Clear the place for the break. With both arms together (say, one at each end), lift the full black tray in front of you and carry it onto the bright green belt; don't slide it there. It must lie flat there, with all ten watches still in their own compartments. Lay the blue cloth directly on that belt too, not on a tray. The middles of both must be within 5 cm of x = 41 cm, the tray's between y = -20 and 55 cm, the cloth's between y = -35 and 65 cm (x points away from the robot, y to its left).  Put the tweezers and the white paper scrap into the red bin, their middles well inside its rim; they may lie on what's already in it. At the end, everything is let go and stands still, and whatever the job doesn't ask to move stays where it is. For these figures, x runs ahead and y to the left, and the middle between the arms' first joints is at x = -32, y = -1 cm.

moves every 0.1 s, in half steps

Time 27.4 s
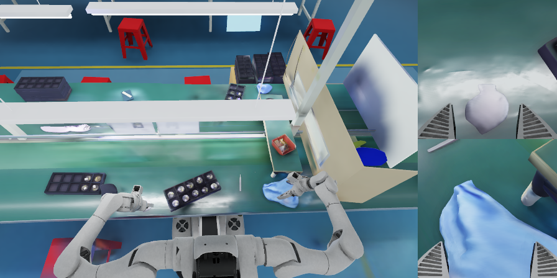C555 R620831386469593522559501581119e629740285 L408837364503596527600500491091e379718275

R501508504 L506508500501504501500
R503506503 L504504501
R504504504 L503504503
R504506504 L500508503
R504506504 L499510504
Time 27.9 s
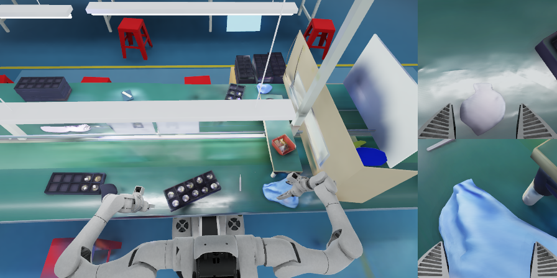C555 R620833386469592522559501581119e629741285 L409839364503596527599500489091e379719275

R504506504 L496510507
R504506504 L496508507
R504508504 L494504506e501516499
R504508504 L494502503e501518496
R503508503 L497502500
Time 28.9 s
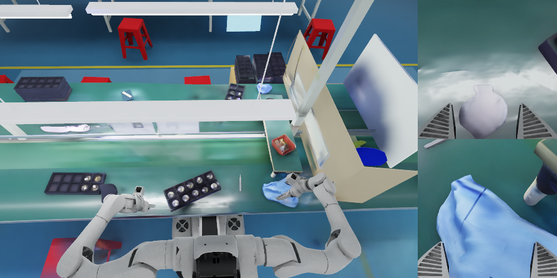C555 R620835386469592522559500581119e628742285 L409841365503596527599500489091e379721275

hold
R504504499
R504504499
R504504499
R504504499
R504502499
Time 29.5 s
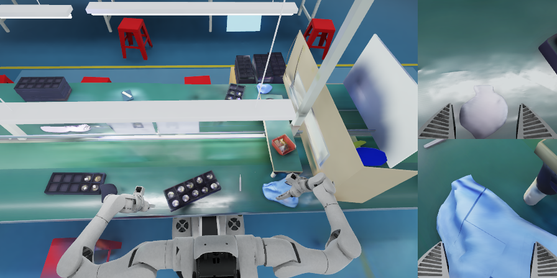C555 R620835386469592522559500581119e628742285 L409841365503596527599500489091e379721275

L499500499
L496502499
hold
L497502500
L497502500
L497502500
L496504501
L496504501
L500500500
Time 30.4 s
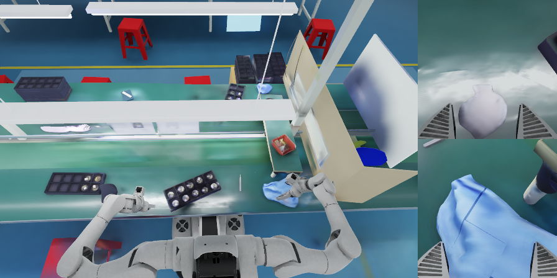C555 R620835386469593522559500581119e628742285 L409842365503596527599500489091e379721275

hold
L499498499
hold
hold
hold
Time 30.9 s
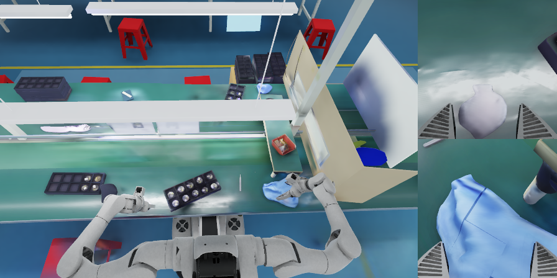C555 R620835386469593522559500581119e628742285 L409841365503596527599500489091e379721275

hold
R500502500500500503460 L500500500500500500460
R500504500500500503460 L500500500500500500460
R496506499500498500460 L500500500500500500460
R497506497500500500460 L500500500500500500460
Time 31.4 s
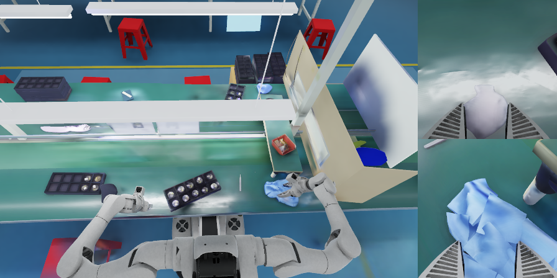C555 R620835386468592522559501581074e628743286 L409841365503596527599500489058e379721275

R499504499500500500460 L500500500500500500460
R499504499500500500460 L500500500500500500460
R499504499500500500460 L499486499
R499504499500500500460 L499472499
L499452499
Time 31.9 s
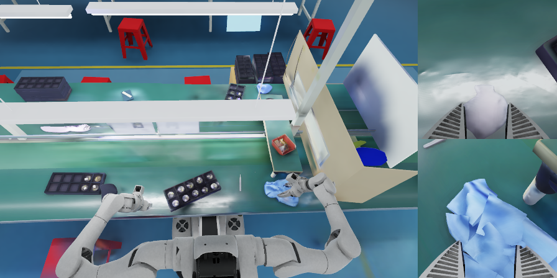C555 R620835386469592523559500581073e628743285 L409837365503596528599500489058e379720274

L497436497
L494430497
R499488496 L497462494e497472500
R497474494499502499490 L497490494e499476507
R493452490 L501502496
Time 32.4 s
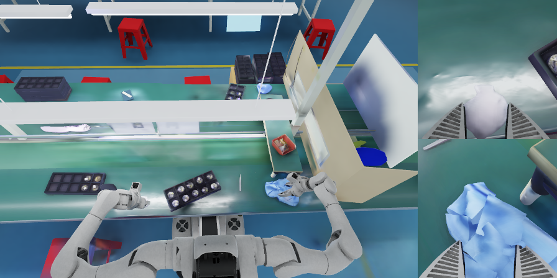C555 R621831386470592523560500580072e629741285 L408827365503596527599501489058e379715273

R489438486
R489436480
R487438479497498500460
R489436480497498500460
R490442482497498500460
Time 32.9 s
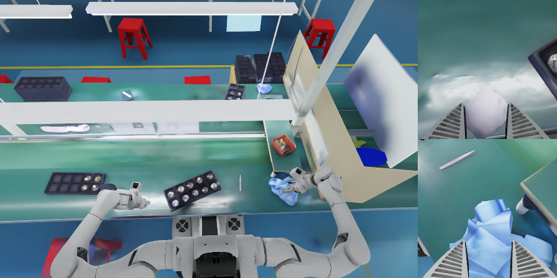C555 R619813384470593523560500580061e631736282 L408827365503596527599501489058e378714273

R500500500500500500460
R500500500
R497482503
R494488500
R496502496
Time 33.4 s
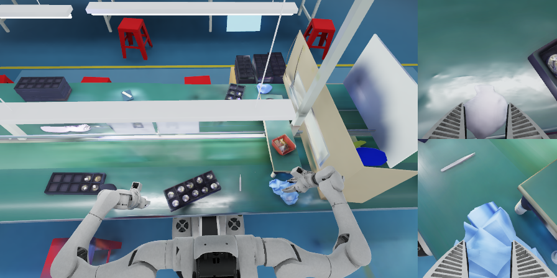C555 R620812384470593523560499580061e631735282 L408827365503596527599500489058e378714273

R496500499
R496500499
R496500499
hold
hold
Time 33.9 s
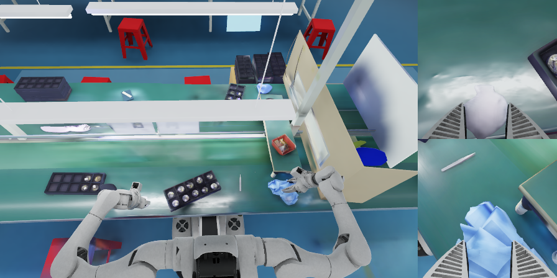C555 R619812384470593523560499580061e631735282 L408827365503596527599500489058e378714273

hold
hold
hold
R494474494
R489448489
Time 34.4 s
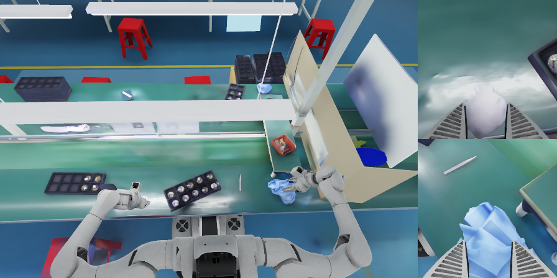C555 R618808383470592523560499580061e631735281 L408827365503596527599500489056e378714273

R489442483 L500500500500500500460
R489448483e509470492 L500500500500500500460
R494472489e509474494 L500500500500500500460
R499502487
R501504496
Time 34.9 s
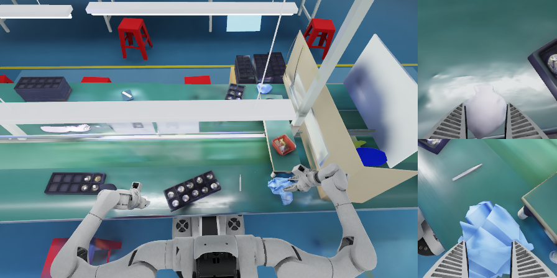C555 R617799380470593523560500580061e632731280 L408827365503596527599500489056e378714273

hold
hold
hold
hold
hold
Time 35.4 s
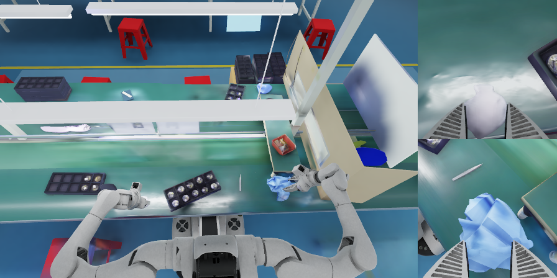C555 R617799381470593523560500580061e632731280 L408827365503596527599500489056e378714273

hold
hold
hold
hold
hold
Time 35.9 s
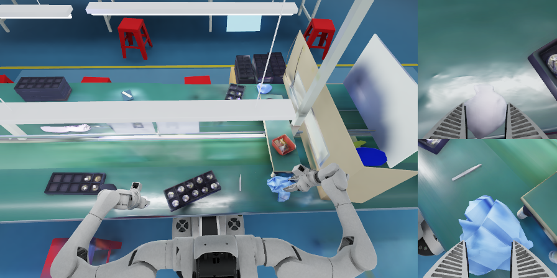C555 R617799381470593523560500580061e632731280 L408827365503596527599500489056e378714273

hold
hold
hold
hold
hold
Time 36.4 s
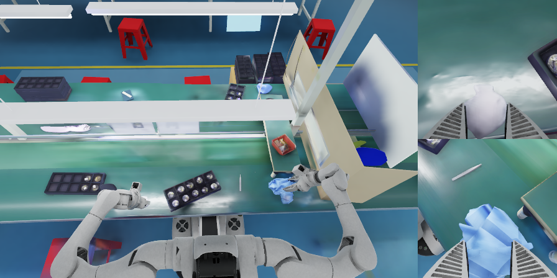C555 R617799381470593523560500580061e632731280 L408827365503596527599500489056e378714273

hold
hold
hold
hold
hold
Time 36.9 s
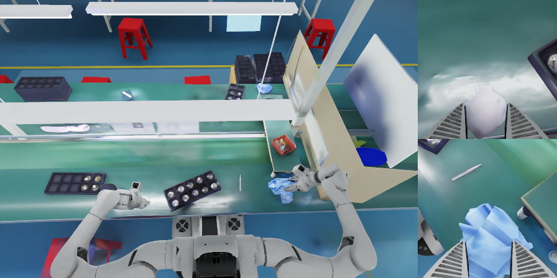C555 R617799381470593523560500580061e632731280 L408827365503596527599500489056e378714273

hold
hold
hold
hold
hold
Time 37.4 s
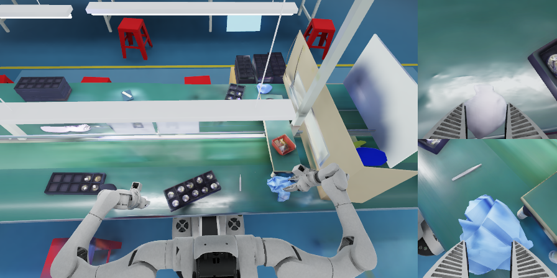C555 R617799381470593523560500580061e632731280 L408827365503596527599500489056e378714273

hold
hold
hold
hold
hold
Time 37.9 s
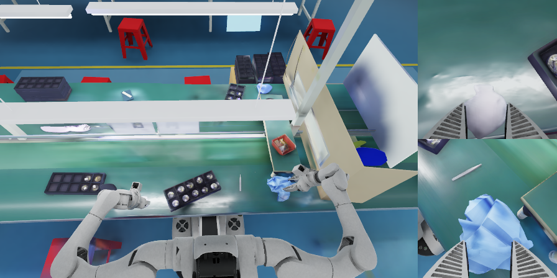C555 R617799381470593523560500580061e632731280 L408827365503596527599500489056e378714273

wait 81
R477500506500502500490 L523498500500504500490
R456500512501506501490 L544496502500508497490
R445498515501506501490 L554494503500510497490
R446496519501506501490e503486517 L555492507500510497490
R448496521501506501490e504484521 L554492509500512497490
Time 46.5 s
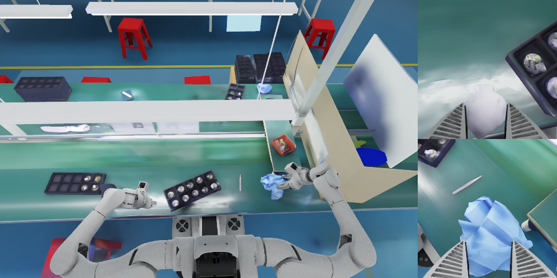C555 R606799384470592526564500577061e633730282 L419826365507596526598498482056e379711278

R450500518500506500490 L552492510500512497490
R449500522500506500490 L554492509500512497490
R450494529503506500490 L554490509501512499490e503496534
R455490534503506500490 L552492507500510500490e504500533
R455492536503506500490 L549482522501510499490
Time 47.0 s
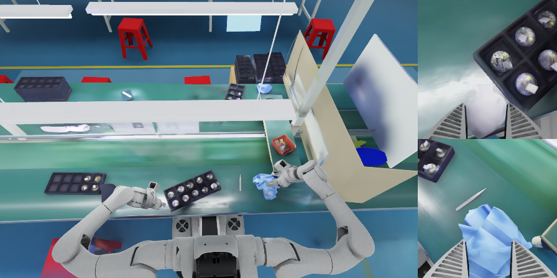C555 R592801389470592526569502573061e633727289 L433827363512597522596495473055e379709286

R462490541506506500490e495504541 L541478530506510500490
R466486542507506499490e494512540 L538480527506510500490e501502527
R461476549507506501490 L542482523504512499490e498538518
R467476549507504501490 L545476531506512497490
R474476554508504500490e487524547 L551480523504512496490
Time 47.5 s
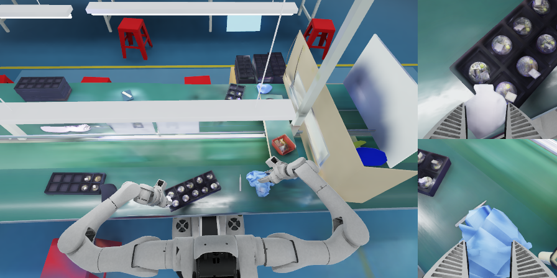C555 R584802396471591528572501569061e632728299 L443825366515597522593494464055e380712294

R471480554507506501490e477542551 L552486519503514497490e507554527
R460482556506506503490 L556488515501516499490e510548535
R460482559507506501490 L561488516501516499490
R461482563507506501490 L556486523504516499490
R463492559506506503490 L558488519503518497490e515518547
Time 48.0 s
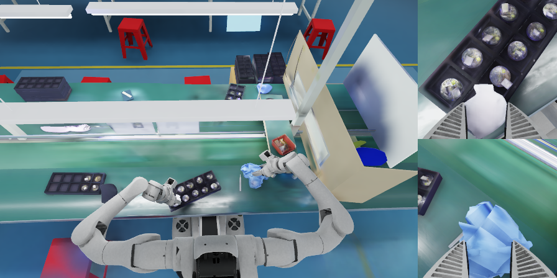C555 R576803407472591532576500565061e625737311 L457825366519597518587492452055e383723302

R468488562504506504490 L559492512501520499490e517508551
R473492561503504503490 L554486523504520499490
R476490563504504501490 L552488524506520500490
R474490565504506501490 L554494514503520500490
R476492563504506501490 L556494512500522500490e526502558
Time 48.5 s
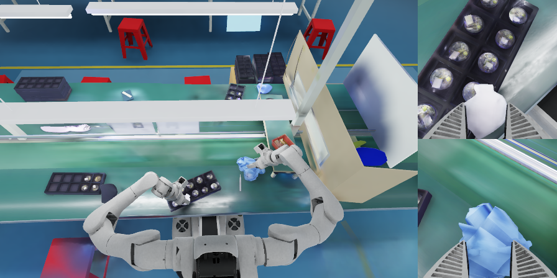C555 R570804420473590534579501561061e620737323 L471825367522596514578491438055e388728314

R478492563504504501490 L558494510500522500490e526492561
R481498561503504503490 L554486526506522500490
R481498561e477486539 L555490519506524500490
R481498564503502503490e480480539 L559496509503526500490
R484486572506504503490 L559498506503526500490e534480560
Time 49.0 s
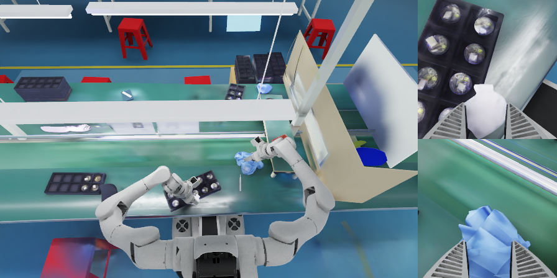C555 R568806433473590535581501558061e613736332 L484825368525596510563492423055e396729327

R485490571506504503490 L558494513503526500490
R485498565 L558488522506526500490
R487498564 L556494515504528501490
R488494565504502501490 L556494512503528500490e542462554
R490494566e470476538 L556492515504528499490
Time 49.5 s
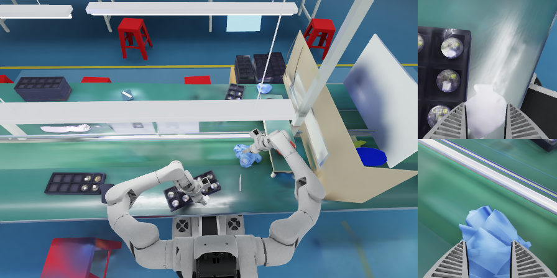C555 R567808447474589537583501556061e605734341 L498826369526596506544493410055e406722341

R490500564e467474538 L559490517506528500490
R492490569 L557498506503530500490e551468546
R494494568504502501490 L558496510503532500490
R491514554 L559492515506532500490
R490528544 L561496510506532500490
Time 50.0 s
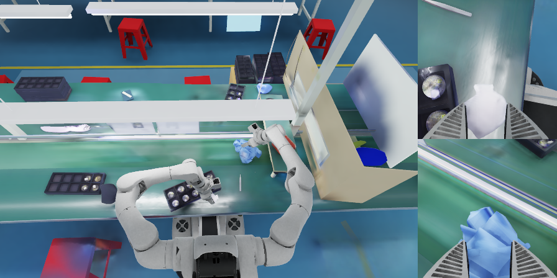C555 R567811461474589538584501555061e596730349 L512827370527596501518496402055e418715351

R490540524 L561498507504530499490e563440539
R490544513 L561496510504530499490e566436536
R493554504 L562488526509532497490
R496560499 L562494517507534499490
R494560497 L559500509504532499490
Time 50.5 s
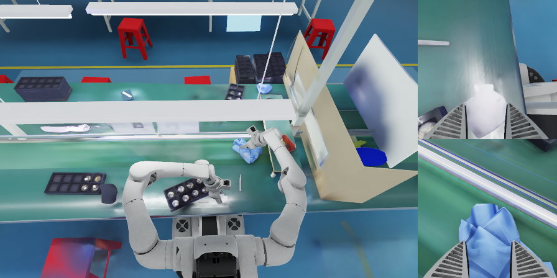C555 R567822464474588539584501555061e589734350 L525828371527596496491498400055e433705358

R494560497 L559504509504532499490
R493540496500498500540 L542522506504522499490
R492522491500498500540 L528536506503514500490
R496512493499498499540 L510546501
R500504497500500500518 L506546497
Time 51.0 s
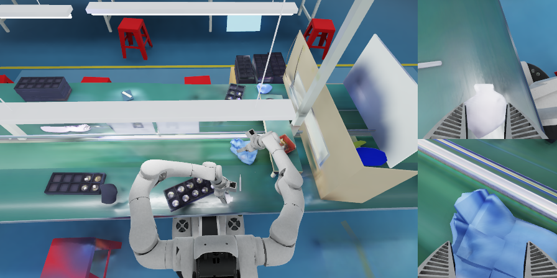C555 R566829463474588539583500555103e587737350 L533835372526596494477500403055e444706360

R497502500500500500509 L501538496
L501528499
R499488499 L500516503
R497472500 L500506503
R501454501 L500502503501500499534
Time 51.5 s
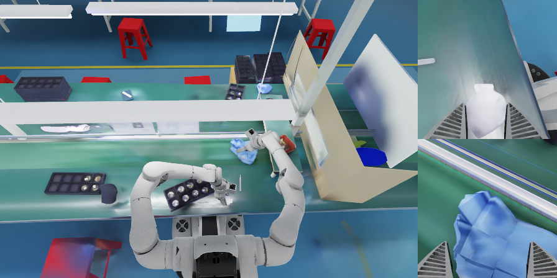C555 R565826463474589538583501556109e588736350 L533840372526596493477500403056e445709359

R503440503 L499502501501500499534
R504436504500500500460 L499502501500500500531
R504436504500500500460 L500502503501500501507
R501458504500500500460 L499488501
R503484503500500500485 L497474500
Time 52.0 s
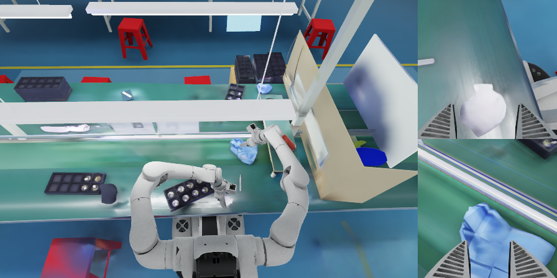C555 R566814463473588538583501556052e592731351 L533839372526596494476500403087e444708359

R501496501500500500493 L500446503
L499428504
L497444506
L496444504e483476500
L497432500e482472498
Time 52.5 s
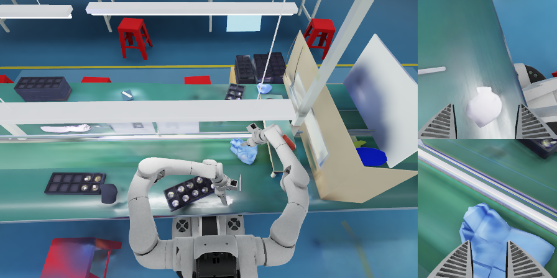C555 R566814463473589538583501556048e592731351 L533824372527596494477500403087e441701359

L497448503
L497450503
L497444500
L497442503
L497466503
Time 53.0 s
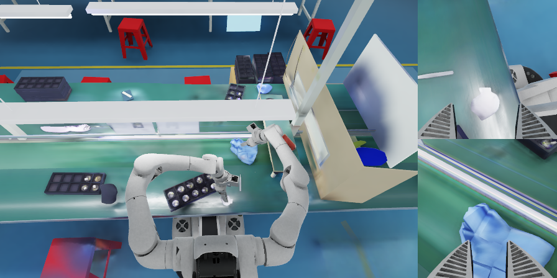C555 R566814463473588538583501556048e592731351 L533812372527596494477501403087e439694359

L499472501500500500460
L499472499500500500460
L499470501500500500472
L497476500e501470496
L497480500e503470497
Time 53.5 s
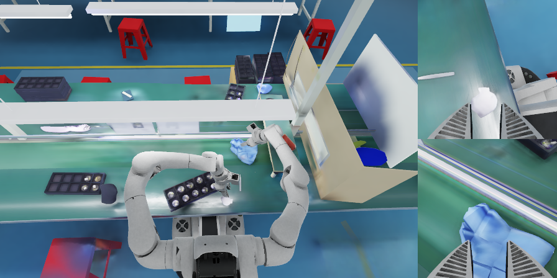C555 R566814463473588538583501556048e592731351 L533807372526596493477500403041e439690358

L500482506
L503484503
L501486499
L501486499
L499486499
